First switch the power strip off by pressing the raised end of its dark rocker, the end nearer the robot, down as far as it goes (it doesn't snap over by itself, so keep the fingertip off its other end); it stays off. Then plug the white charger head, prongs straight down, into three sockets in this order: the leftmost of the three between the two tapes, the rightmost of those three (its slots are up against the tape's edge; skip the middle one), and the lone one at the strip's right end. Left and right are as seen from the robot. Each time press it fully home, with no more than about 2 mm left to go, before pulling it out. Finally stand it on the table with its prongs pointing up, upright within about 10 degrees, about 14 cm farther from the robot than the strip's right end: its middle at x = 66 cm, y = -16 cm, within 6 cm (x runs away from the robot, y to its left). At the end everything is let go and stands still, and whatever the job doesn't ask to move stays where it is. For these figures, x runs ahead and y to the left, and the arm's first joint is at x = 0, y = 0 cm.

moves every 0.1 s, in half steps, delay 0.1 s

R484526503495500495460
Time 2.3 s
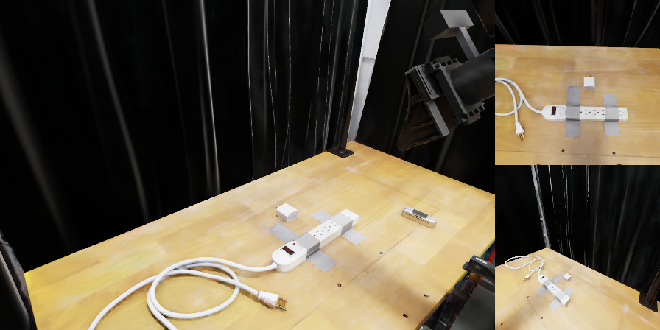C529 R566553368450566557576501565074

R470552504487500488460
R457578507482502482460
R467574507482504483463
R467572509484506483484
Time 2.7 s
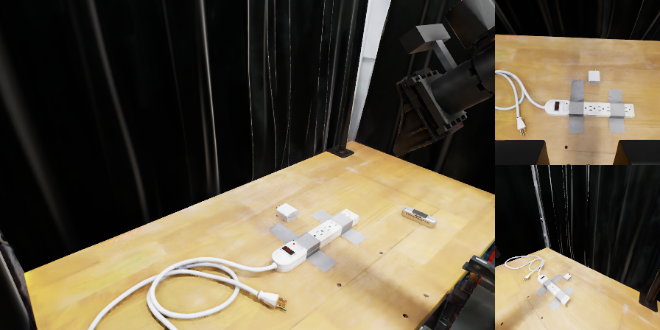C529 R561560369453571552574501567008

R465568510486506485500
R455580510482506482500
R469570507484506483500
R469570509484508485500
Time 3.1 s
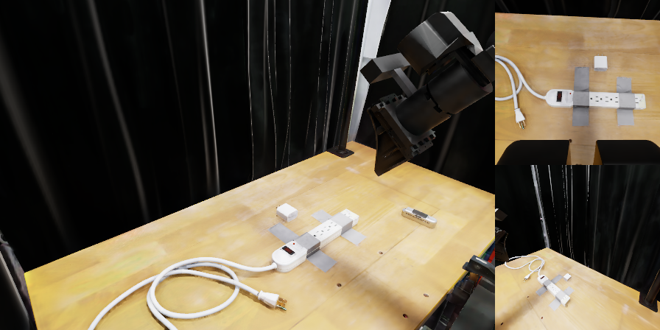C529 R555571370459579546575500567000

R467572507484506483500
R459584507482506482500
R472574502484506483500
R474576502484506483500
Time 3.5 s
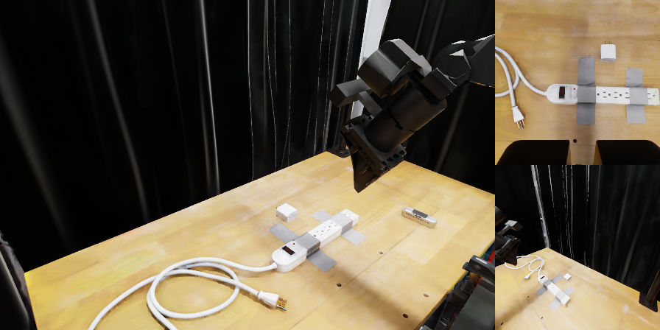C529 R548581372465585540575500566000

R471574506486506483500
R461586509484504481500
R475576499486504483500
R478576501486504485500
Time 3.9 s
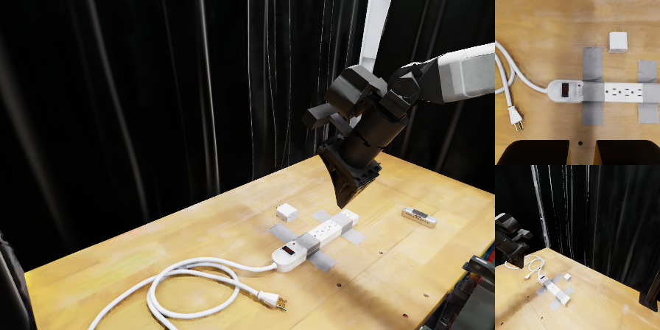C529 R543591373472590534576499565000

R477574505488504484500
R472578510491504488500
R480582504491504488500
R484572503494504489500
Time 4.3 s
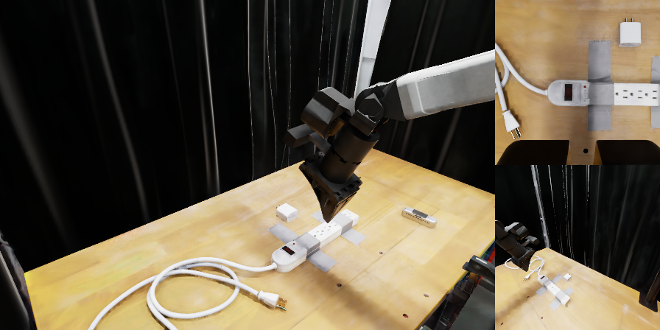C529 R538600375476593530576499565000

R489550505496504493500
R489542506499502494500
R491540506
R493544506
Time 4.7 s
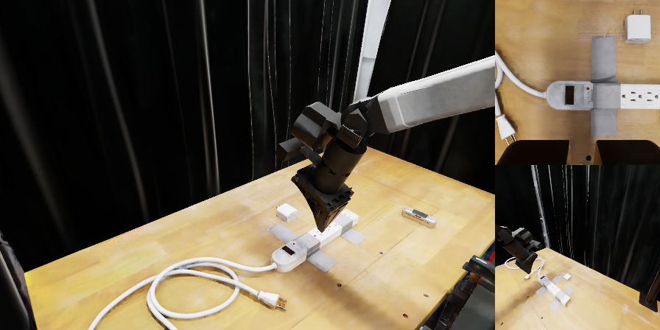C529 R536606376478593529576498564000

R496546501496502493500
R498544500496502493500
R496542501497502495500
R496542501
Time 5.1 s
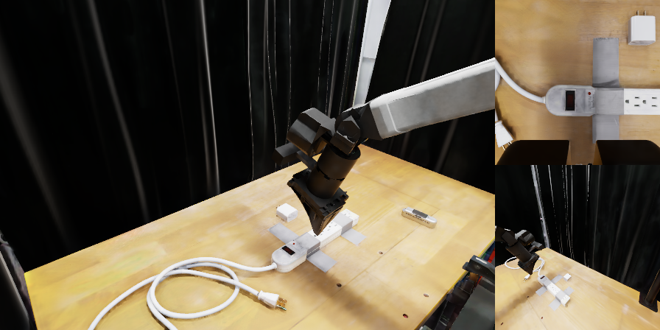C529 R535609377478593528576498564000

R496540501499502494500
R500536498497502495500
R502530498497502495500
R502526498497502495500
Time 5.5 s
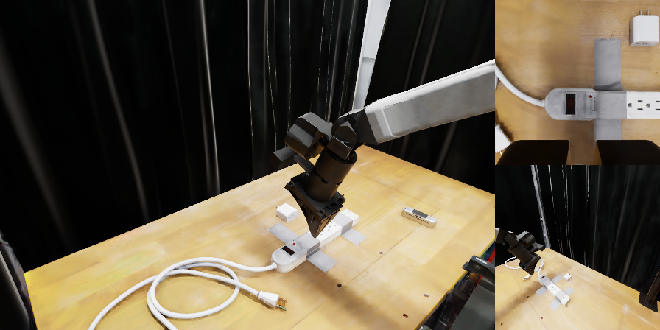C529 R534611378478593528576498564000

R502526498497502495500
R503528495497502495500
R505530495497502495500
R505526495497502495500
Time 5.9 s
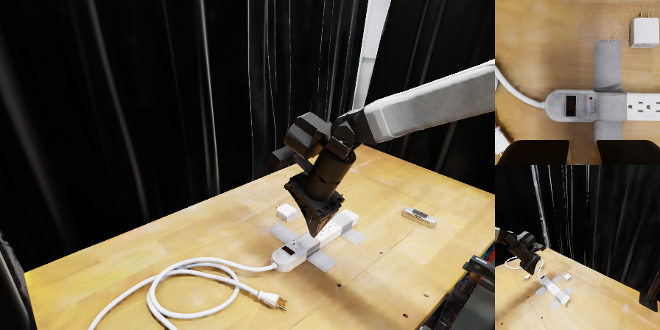C529 R533612378478593528577498564000

R505516495
R503508497
R502502498
R502502498
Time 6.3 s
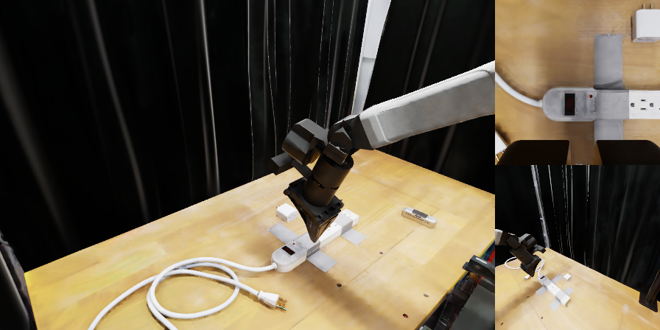C529 R534614378480594528577498564000

R502502498
R502502498
R502502498
R502502498
R502502498
hold
R502502498
hold
hold
hold
R504502499
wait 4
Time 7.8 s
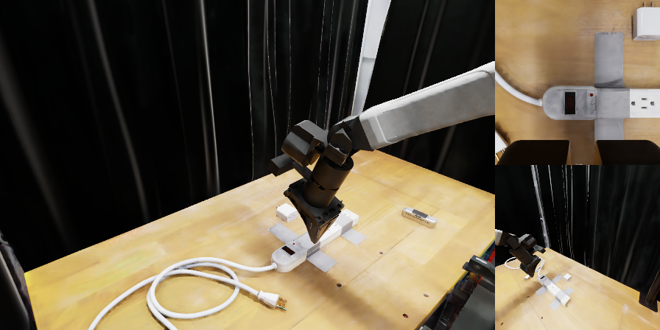C529 R534614377481594527577497564000

hold
R481512514506500507500
R461524527509498514500
R452532533510498518500
R453540529508498517500
R461536519505498513500
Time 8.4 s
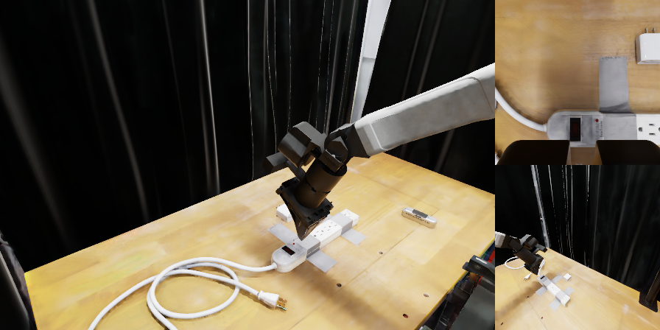C529 R527617383472589535577500564000

R470534513502498510500
R484530501
R494528493496498501500
R502528489493498497500
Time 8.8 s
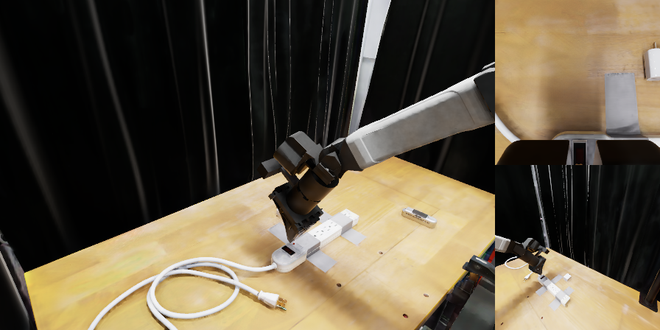C529 R523622386468587538577501564000

R501530487491498496500
R503534487491498496500
R501530487493498497500
R500526490493498497500
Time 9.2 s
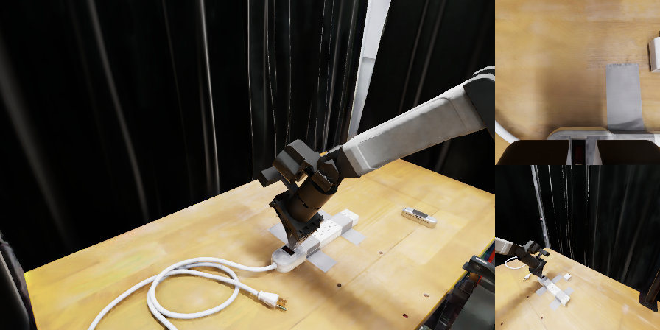C529 R525626385470588536577500564000

R500524490493498497500
R500526490493498497500
R500522490494498499500
R500526490493498497500
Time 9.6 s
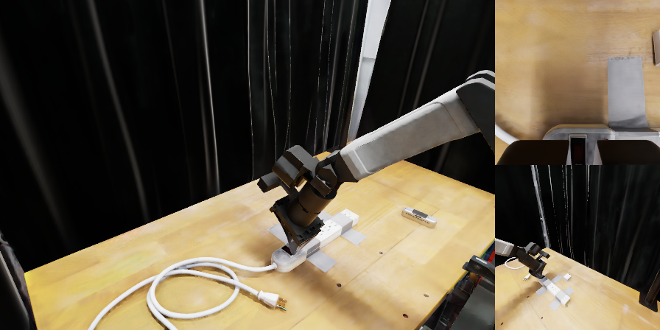C529 R525629384472589535577500564000

R501530487493498497500
R503534487493498495500
R503534487491498496500
R503534487491498498500
R503534487491498498500
R503534487493498495500
R503534487493498495500
R504534489493498495500
R503534487491498496500
R503534487491498498500
R491490496499498504500
R483448506505498511500
R482418531510498518540
R480388558517498523540
R487390581520496524540
R498404603521498522540
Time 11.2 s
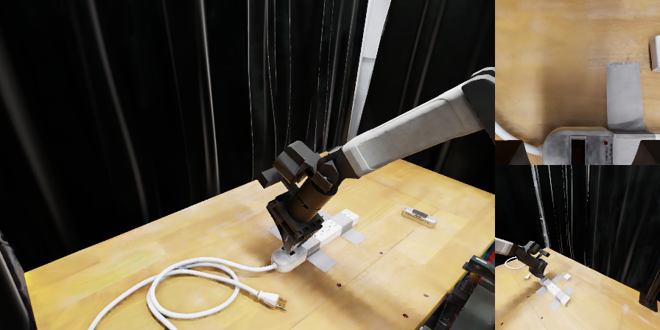C529 R525625386469588536577501564039

R506422611520496518526
R507438607518494515513
R506452601517492513500
R507472597514492509500
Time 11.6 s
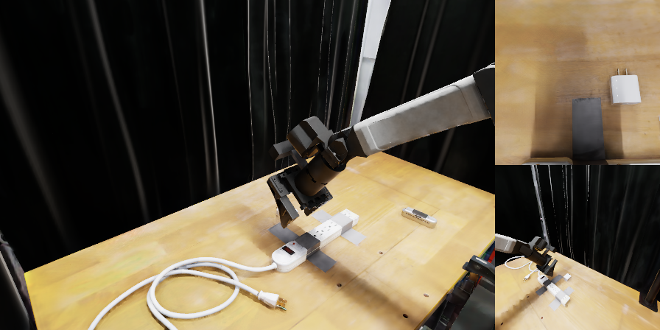C529 R528616402464582545579501562074

R513502585510492506500
R514518573507492505500
R509518561507492505500
R502506545507492505500
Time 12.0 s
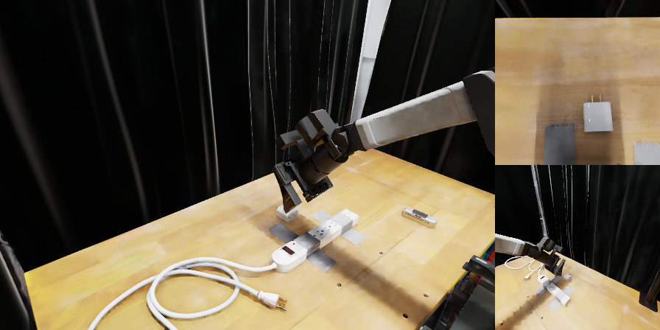C529 R531618415462579548579500562074

R493502534507492505500
R490502529505492505500
R491506526505494505500
R495508524503496503500
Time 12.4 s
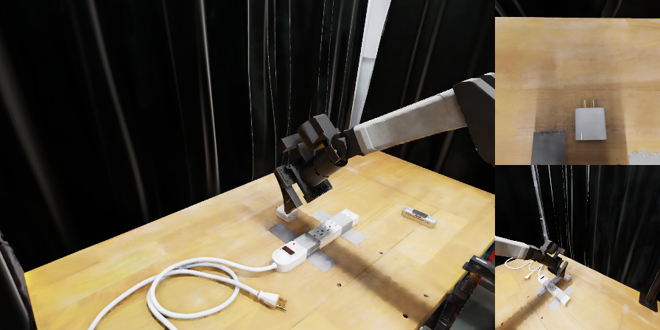C529 R532621418461578549578500563074

R499508523
R497506523503496503500
R497504523505496503500
R495502524505496505500
